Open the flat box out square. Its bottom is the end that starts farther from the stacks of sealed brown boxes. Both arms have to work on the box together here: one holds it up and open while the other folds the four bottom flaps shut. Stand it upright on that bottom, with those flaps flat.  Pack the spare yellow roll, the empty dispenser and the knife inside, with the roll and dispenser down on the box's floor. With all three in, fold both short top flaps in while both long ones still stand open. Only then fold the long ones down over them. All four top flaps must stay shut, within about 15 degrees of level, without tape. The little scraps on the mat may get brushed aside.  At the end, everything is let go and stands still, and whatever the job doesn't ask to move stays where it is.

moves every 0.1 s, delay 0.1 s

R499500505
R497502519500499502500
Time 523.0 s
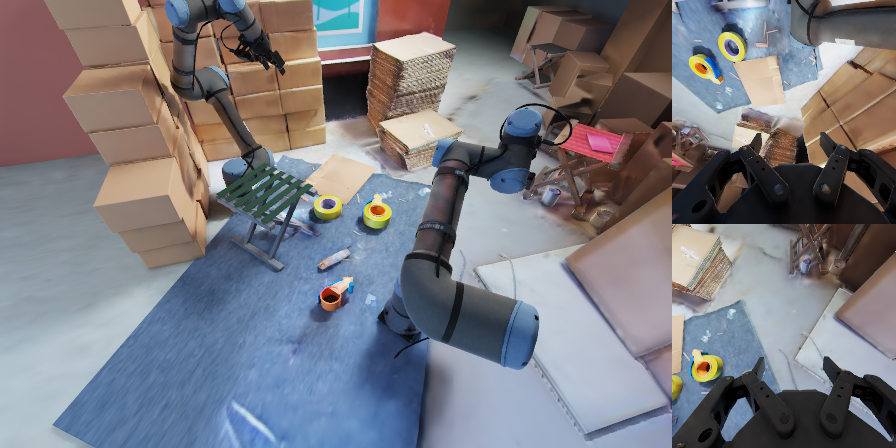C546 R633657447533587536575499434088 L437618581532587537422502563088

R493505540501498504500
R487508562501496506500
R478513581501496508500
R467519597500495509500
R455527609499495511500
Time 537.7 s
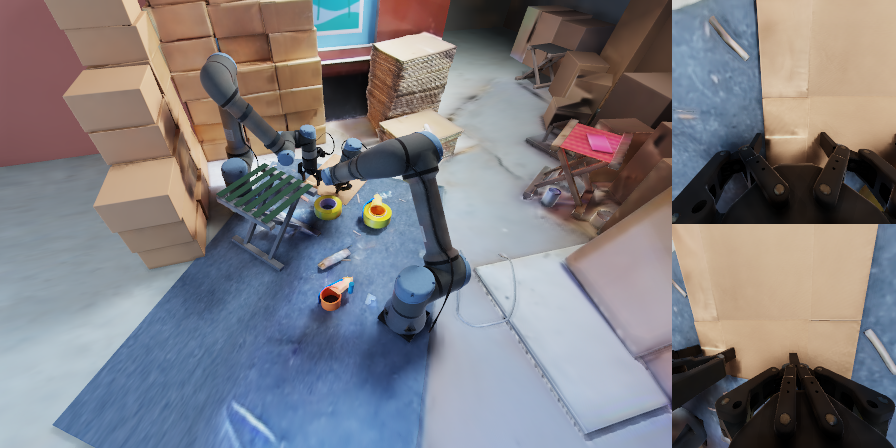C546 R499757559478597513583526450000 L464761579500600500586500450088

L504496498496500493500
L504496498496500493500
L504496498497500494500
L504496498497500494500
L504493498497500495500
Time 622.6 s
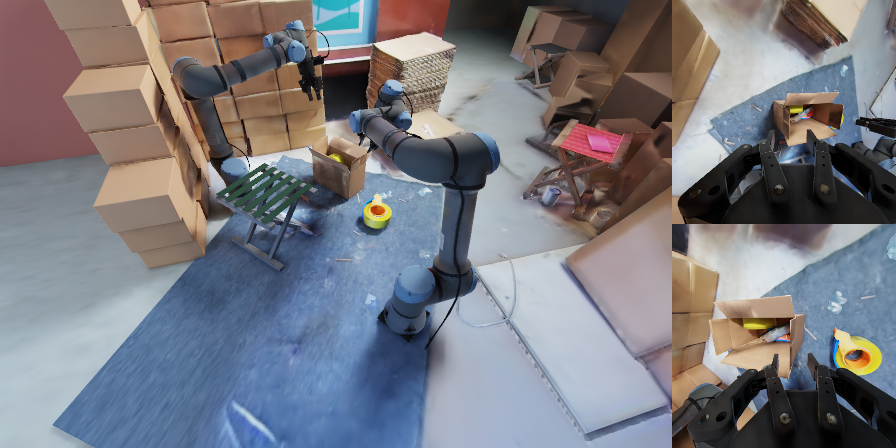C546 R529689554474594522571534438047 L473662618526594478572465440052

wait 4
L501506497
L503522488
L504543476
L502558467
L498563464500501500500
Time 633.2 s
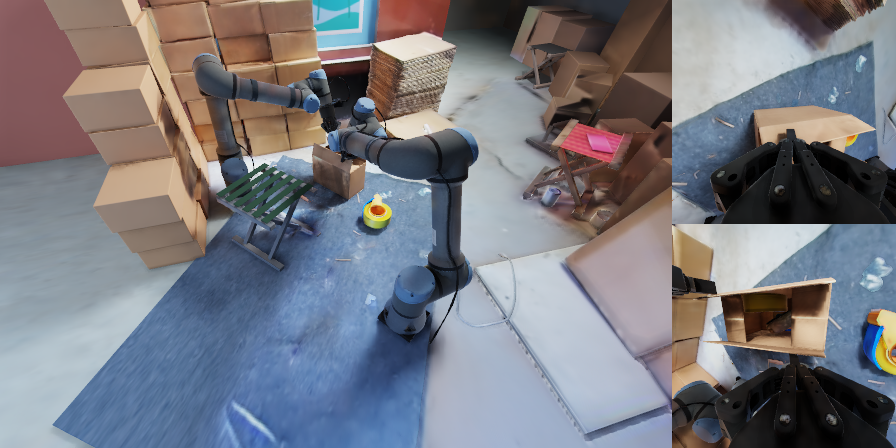C546 R506706555475594522571534438000 L495707600526594477572466439000

R508507511 L492505489
R508509510 L491507490
R508511510 L491509489
R508511510 L491509489
R506508508 L494506491
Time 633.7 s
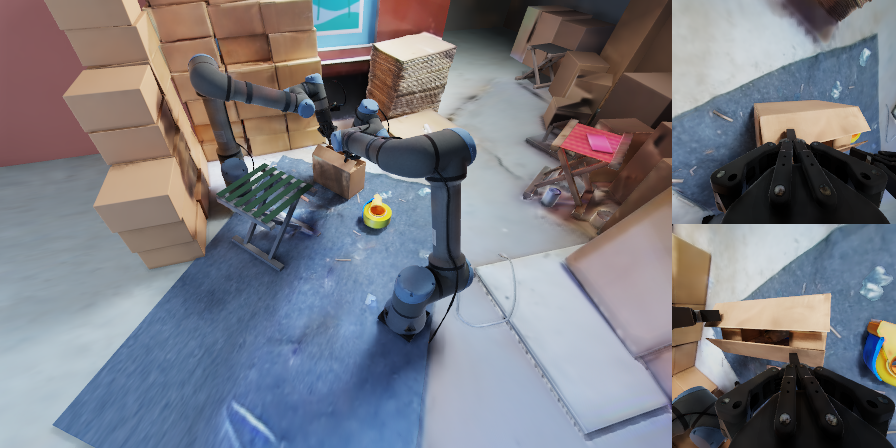C546 R510710560475594522571534438000 L491710595526594477572466439000

R505510506 L495508494
R503511505 L497510495
R503514505 L496512495
R502512503 L498508496
R502509501 L499505498
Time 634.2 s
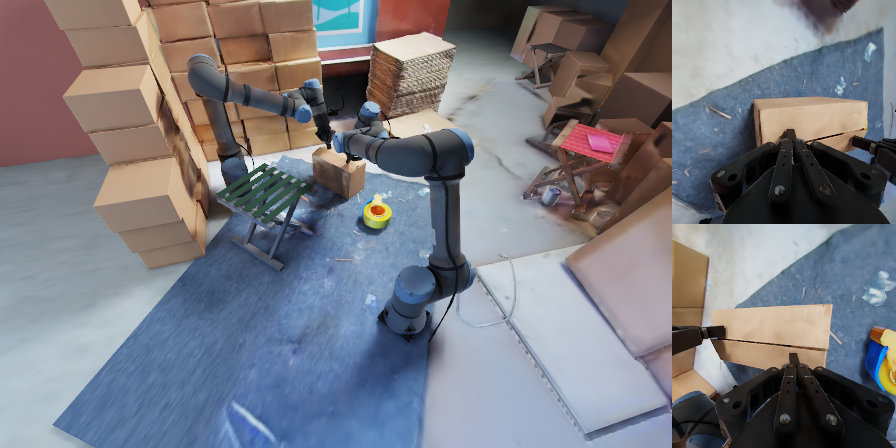C546 R512714562474594522571534439000 L489715593526594477572466439000

R501507500 L500504499
R500506499 L500503500
R500505499 L500502500
R499486495 L501483503
R498468492 L501465507
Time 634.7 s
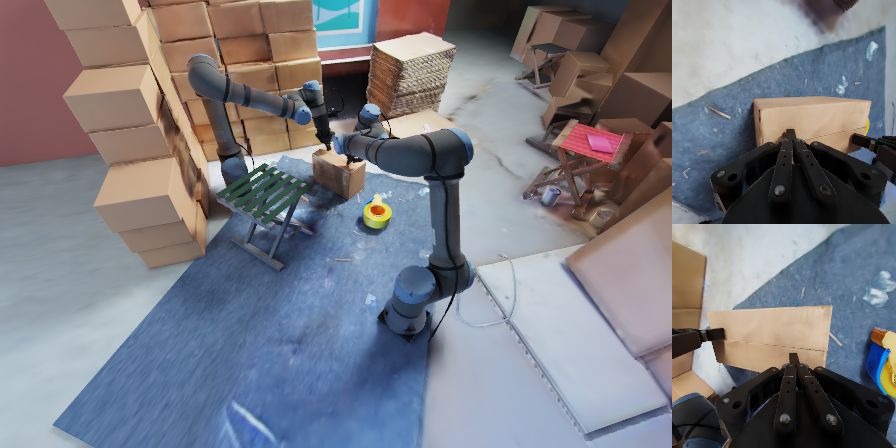C546 R512715562475594522571534438000 L489715593526594477572466439000

R498469493 L501468506
R498486498 L500485503
hold
hold
R504485491500500500540 L495483509500500500540
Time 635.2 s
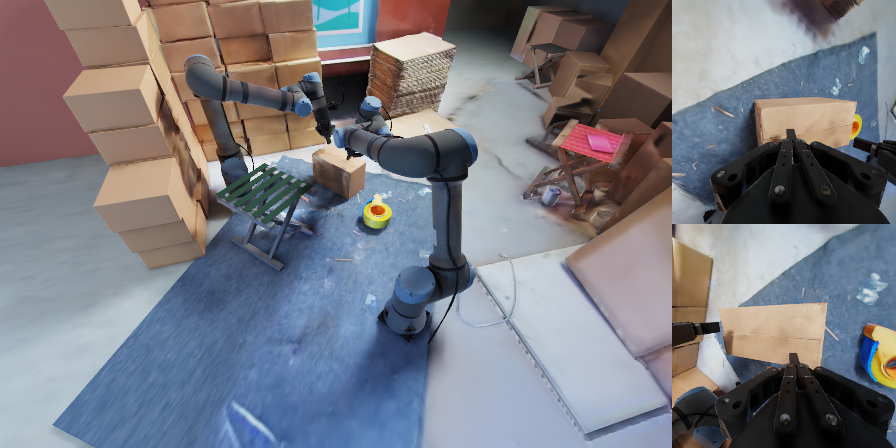C546 R512707560474594522571534438000 L490707595526594477572466439000

R510469482500500500540 L490467518500500500540
R514456474500500500540 L487454525500500500540
R515457475500500500540 L486455525500500500540
R514457474500499500540 L486455525500500500540
R515457475500499500540 L486456525501500500540
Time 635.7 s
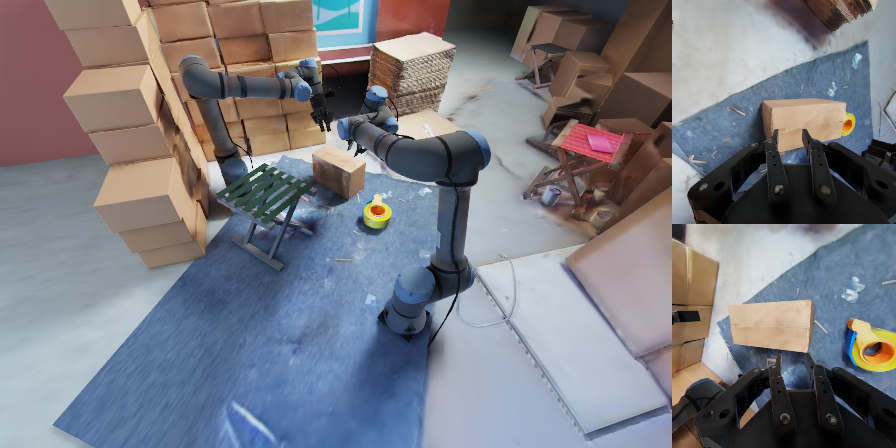C546 R516692552475594522571534439044 L485692603526594477572466439045

R509472483500500501537 L491471516501500500536
R504487494500500501525 L496487507500500500523
R500500500500500500514 L500499500500500500510
hold
hold
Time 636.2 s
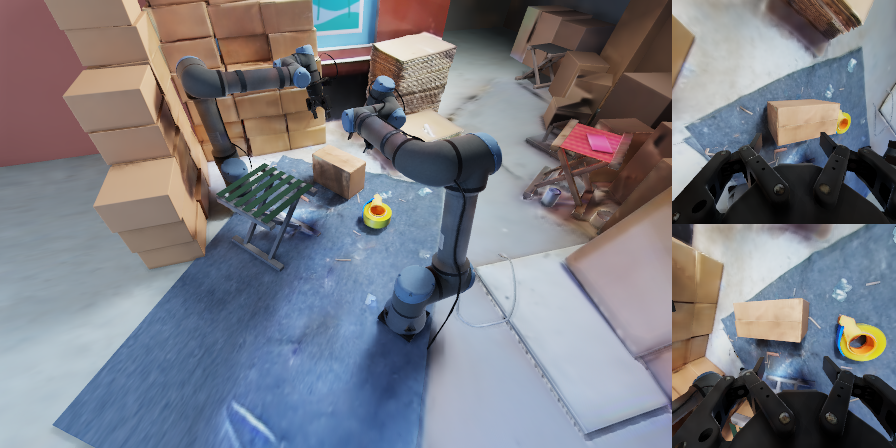C546 R519683547474594522571534439087 L482683608526594478572466439088

hold
hold
hold
hold
hold
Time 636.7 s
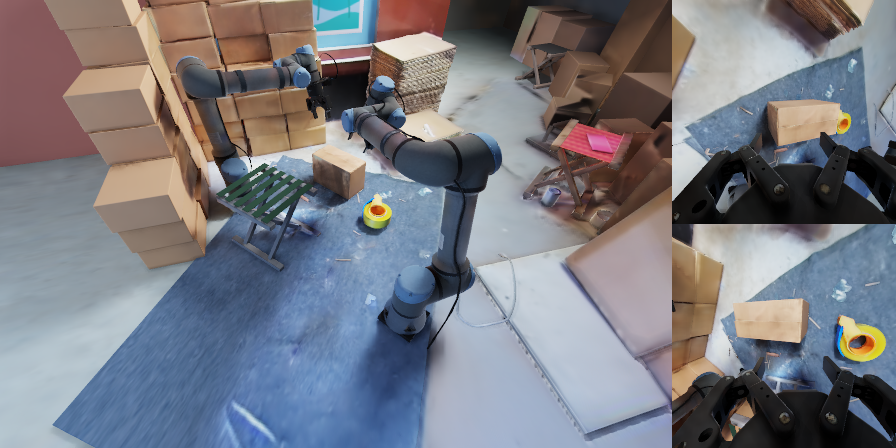C546 R519683547474594522572534439087 L482683608526594478572466439088

hold
hold
hold
hold
hold
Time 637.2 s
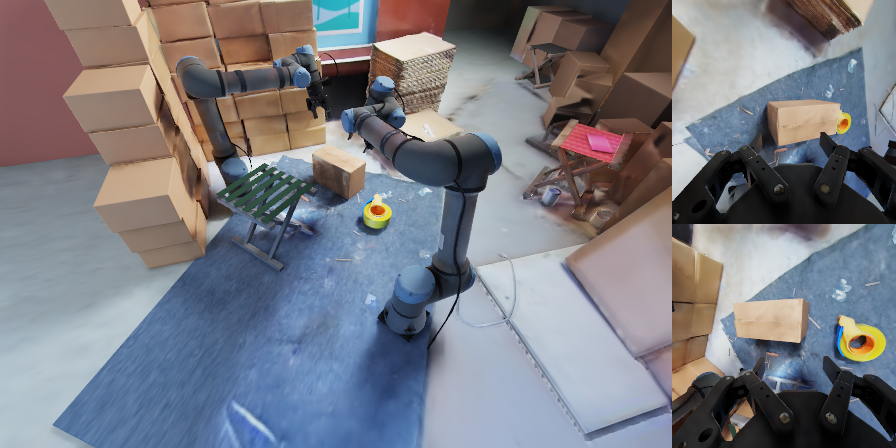C546 R519683547474594522572534439087 L482683608526594478572466439088

hold
hold
hold
hold
hold
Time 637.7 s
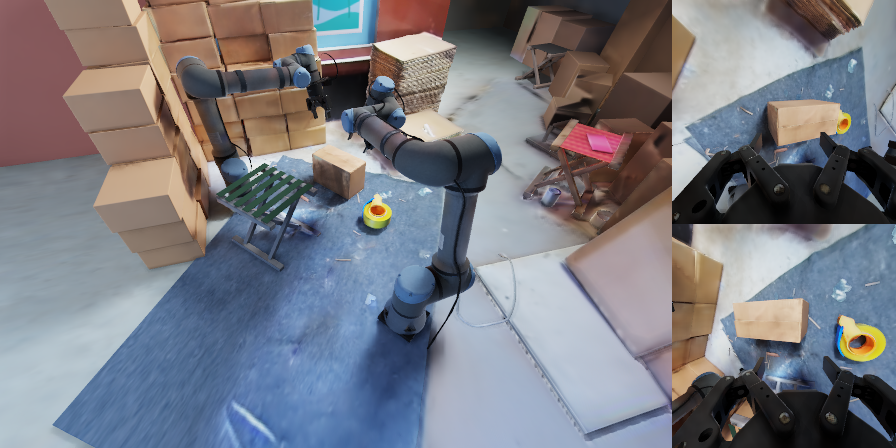C546 R519683547474594522572534439087 L482683608526594478572466439088

done
